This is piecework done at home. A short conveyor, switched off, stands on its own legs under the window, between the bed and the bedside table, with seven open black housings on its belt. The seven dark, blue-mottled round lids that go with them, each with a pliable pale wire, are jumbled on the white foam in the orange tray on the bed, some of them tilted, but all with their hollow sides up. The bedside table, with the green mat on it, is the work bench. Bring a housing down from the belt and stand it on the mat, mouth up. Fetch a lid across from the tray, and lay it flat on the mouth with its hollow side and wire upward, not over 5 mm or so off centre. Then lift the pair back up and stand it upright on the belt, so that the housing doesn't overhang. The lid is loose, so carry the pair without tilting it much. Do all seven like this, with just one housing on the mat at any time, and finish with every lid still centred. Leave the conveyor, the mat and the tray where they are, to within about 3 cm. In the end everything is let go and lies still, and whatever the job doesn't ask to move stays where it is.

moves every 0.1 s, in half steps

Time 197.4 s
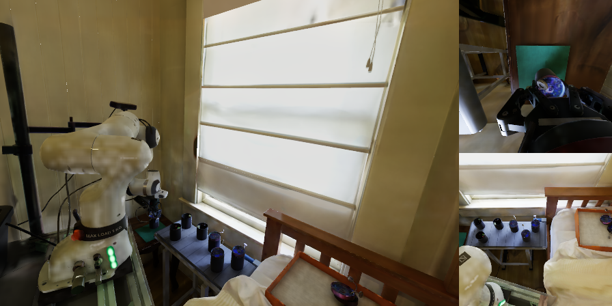C513 R388688530500600501423499563062e398534454

R495332478
R497316470
R514304450
R528298430
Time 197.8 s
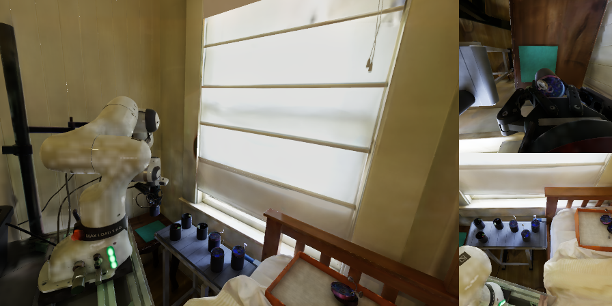C513 R388665531499600502423498563062e399515452

R564322396
R591348369
R616396342
R630432333
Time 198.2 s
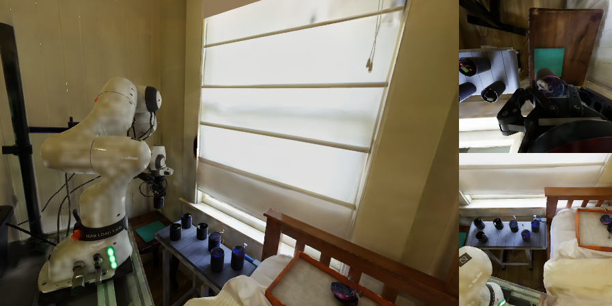C513 R402647518500600499424501565062e405494444

R635456334
R631470337
R625472343504494501490
R620470349504494501490
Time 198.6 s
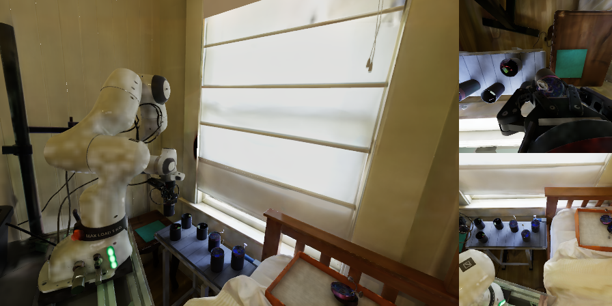C513 R425646497501600498424502565062e417485438

R618468354505494503490
R615466359505494503490
R616466361505494503490
R617468365505494503490
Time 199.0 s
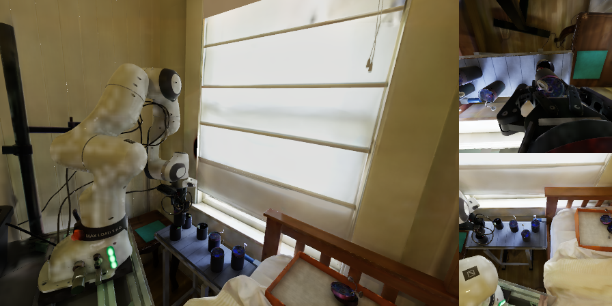C513 R446646476500600497424502565062e430480432

R614472368507494502490
R613476372506494500490
R597498388506494500490
R581520403506494500490
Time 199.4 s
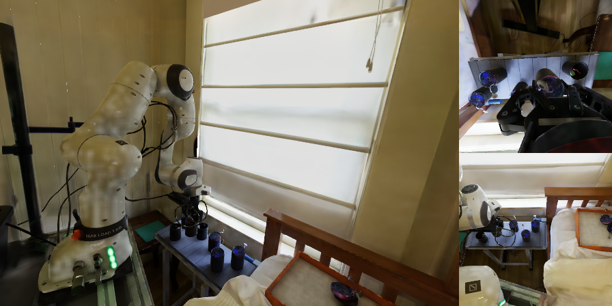C513 R466646457500600497424501565062e445479426

R551544436506494500490
R529566459504494501490
R507574483504494499490
R499572503504494499490
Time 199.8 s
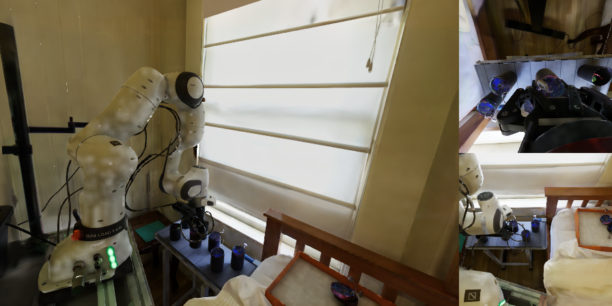C513 R472654448499600498424501565062e454485426

R496562514506494498490
R498552515506494498490
R500540515506496498490
R502530512506496498490
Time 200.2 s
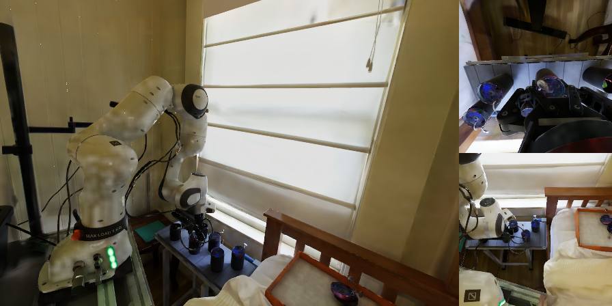C513 R471663448499600498423501564062e457493431

R504522511506496498490
R503516510504496499490
R501512510503496497490
R501508510505496496490
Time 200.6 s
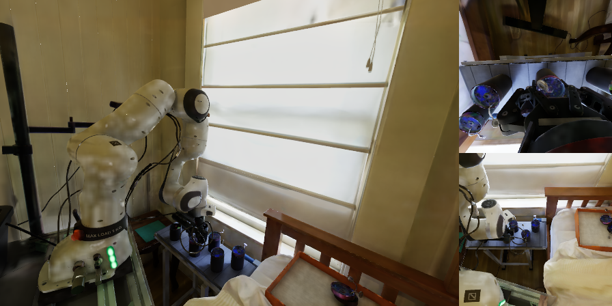C513 R472666448499600498423501564062e458497432

R501504510505496496490
R499500509506496498490
R499498509504496499490
R499498509504496499490
R499498509504496499490
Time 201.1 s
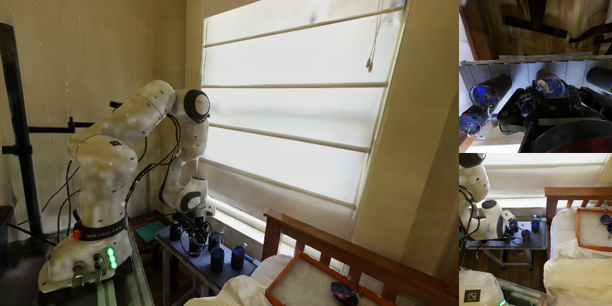C513 R472666448499600498423501564062e459497432

R499498509
R499498509
R499498509
R499498509504498499526
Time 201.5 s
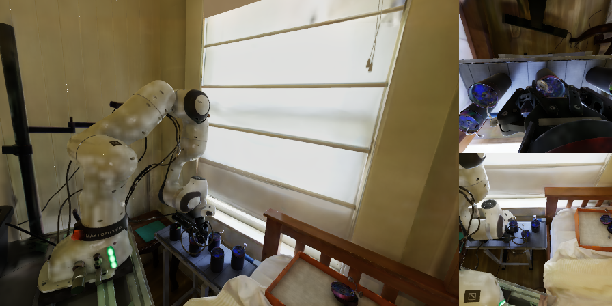C513 R472666449499600499422500563062e459497432

R499500503502498499526
R501498497500500500526
R503498495500500500519
R500484494500502500510
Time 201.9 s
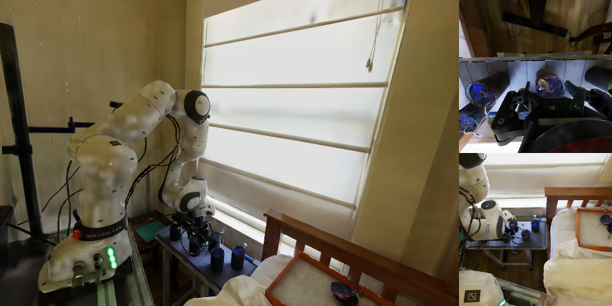C513 R472666450500600500422500563087e459497432

R498470492
R495450491
R493432490
R490418488
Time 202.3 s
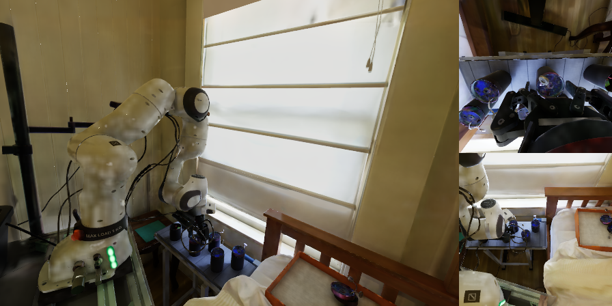C513 R473663450501600501422499563088e458494431

R489410487
R489406493
R490404503494500502500
R493416538494500502500
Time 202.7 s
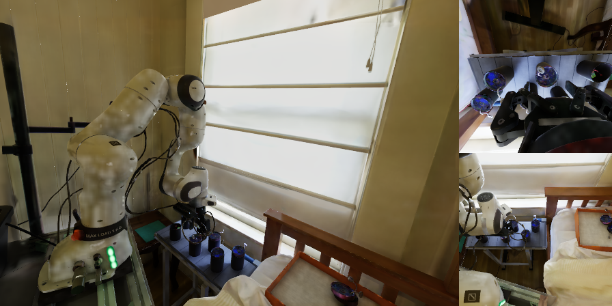C513 R474653452501600502422499563088e454486426

R494430569494500502500
R494452594494500502500
R497470612494504502500
R500492607494506502500
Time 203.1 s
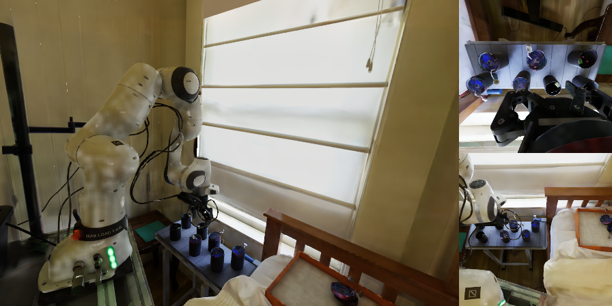C513 R475645466501600502421499561088e449481425

R502510600494506502500
R501532575494506502500
R499550557492506502500
R496554533492506502500
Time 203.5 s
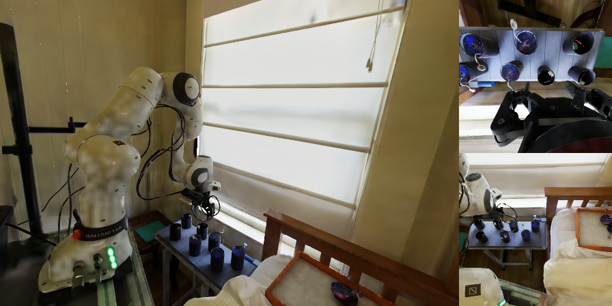C513 R476648478501600502420499560088e448485429

R495552518492508502500
R493536511494508502500
R492520509496508501500
R492508509496506501500
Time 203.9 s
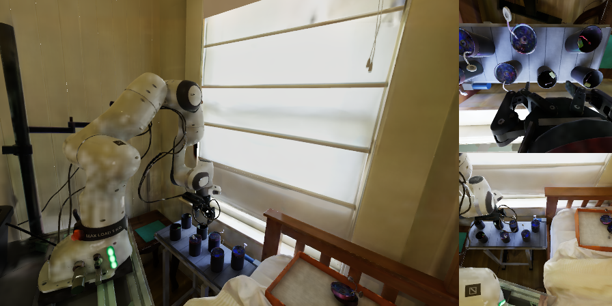C513 R476653479500600501421500561088e450490432

R492502507496506501500
R491500505496506501500
R490500503496506501500
R490500501496506501500
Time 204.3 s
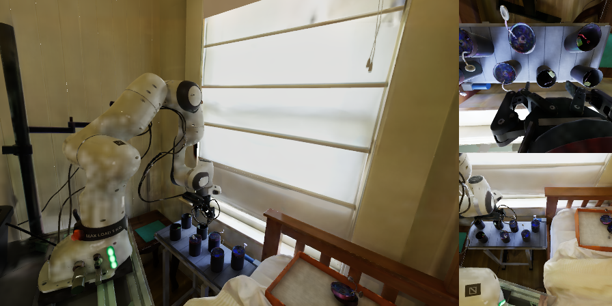C513 R476653479500600501422500562088e450490433

R492500500
hold
hold
R505500496
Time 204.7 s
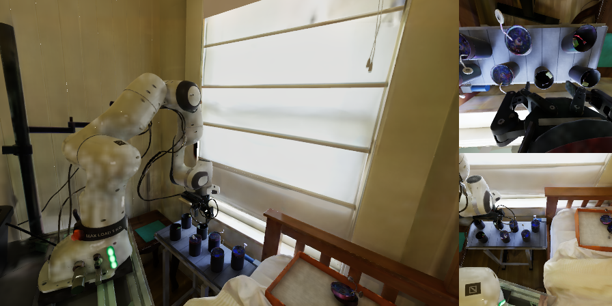C513 R474653480499600500423500563088e449490433

R507500496
R505500496
hold
hold
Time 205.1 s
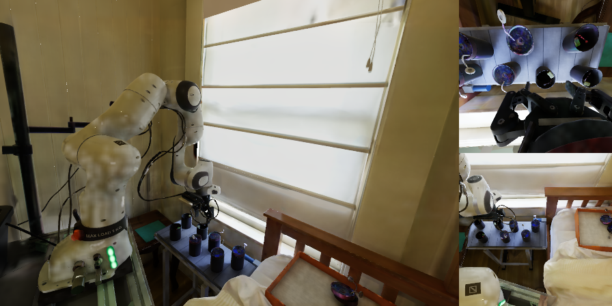C513 R475653479500600499423500563088e449490434

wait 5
R503518501
R504536501
R505554503500498500494
R506566506502498499494
R507564508
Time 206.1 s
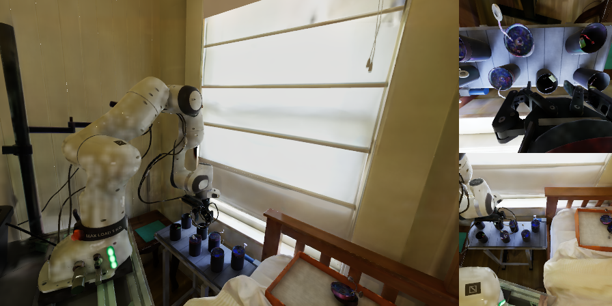C513 R475659478499600498423501563082e450494436

R507558510
R508542512
R508530512
R508516512
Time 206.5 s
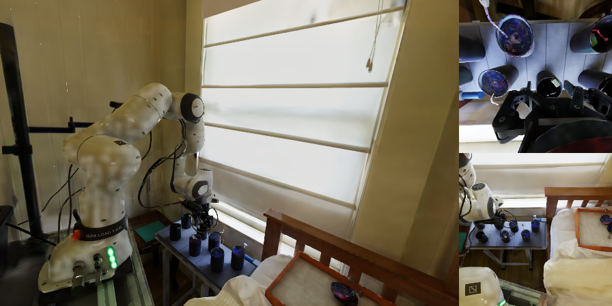C513 R475665478499600497422501563082e451500439

R507508510
R507504510
R507502508
R506502505
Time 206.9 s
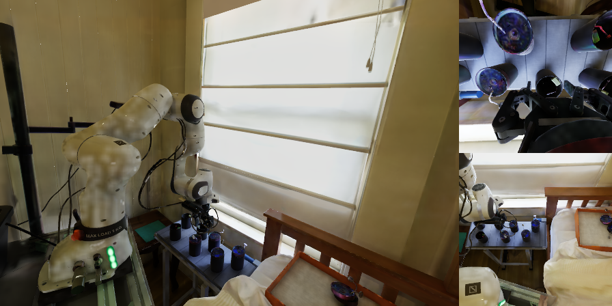C513 R476666479500600499422501563082e452501439

R503502503
R503502501503500501460
R500500500501500502460
R498500501501498502460
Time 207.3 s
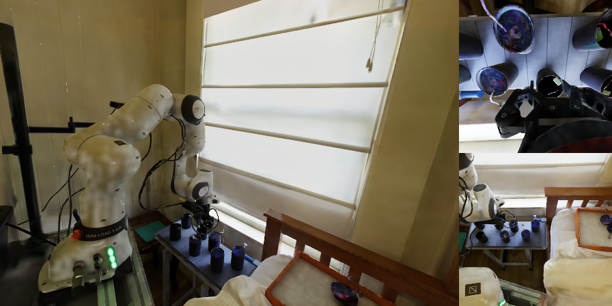C513 R476667479500600500423501563066e452501439

R495500504501498502460
R494496500500498500460
R494494500500498500460
R494494500500498500460
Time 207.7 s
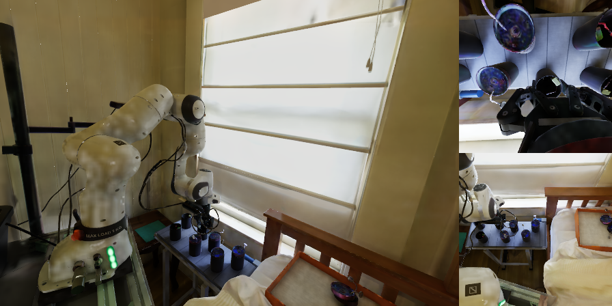C513 R477666480500600500422500563062e452501439

R494494500
R494494500
R494494500
R494494500
R494494500
R496494499
R497494497
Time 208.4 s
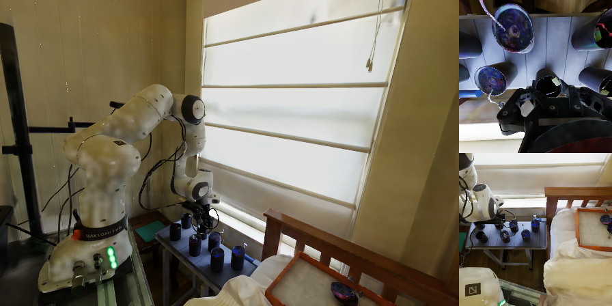C513 R476666480500600500422500563062e452501439

R497494497
R497494497
R499494496
R499494498
R501496497
hold
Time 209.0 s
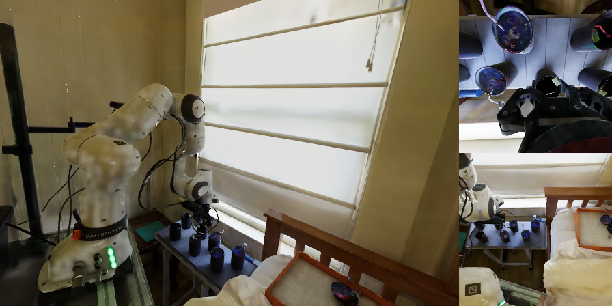C513 R476666480500600500422500562062e452501439

hold
R501482497
R502462499
R502430499
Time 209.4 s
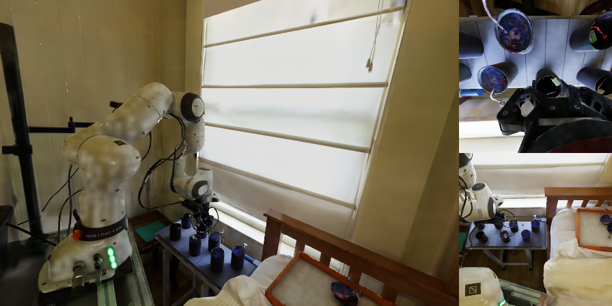C513 R476663480501600501422500563062e451498438

R501404497
R484374501
R468354504
R420376525494502502490
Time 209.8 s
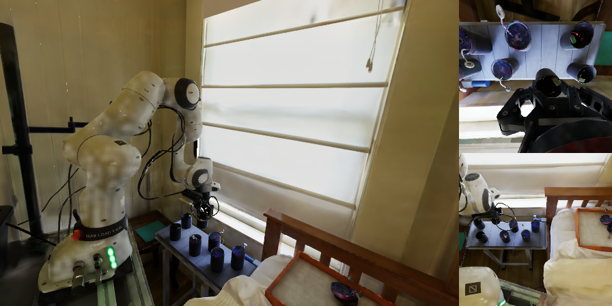C513 R474647483501600502421500562062e446487432

R380404544494504502490
R347448561494504502490
R335482569494504502490
R338504572494504502490
